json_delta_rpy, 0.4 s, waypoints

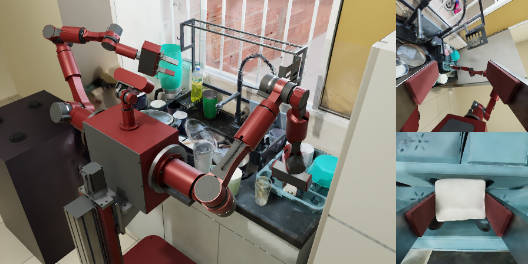R 491 -436 51, 33 1 -94, 3 -100 0, 59. L 366 130 502, 53 -78 -32, -17 -47 87, 67. Camera -634 -850 1125, 63 53 -56, 64 -76 0

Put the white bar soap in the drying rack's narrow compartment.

{"right": {"position": {"x": -4.5, "y": -3.8, "z": -25.9}, "rotation": {"roll": 0.5, "pitch": -0.3, "yaw": -1.4}, "grip": 0.45}, "left": {"position": {"x": 0.1, "y": 0.0, "z": -0.1}, "rotation": {"roll": 0.7, "pitch": -0.2, "yaw": 0.0}, "grip": 0.72}}
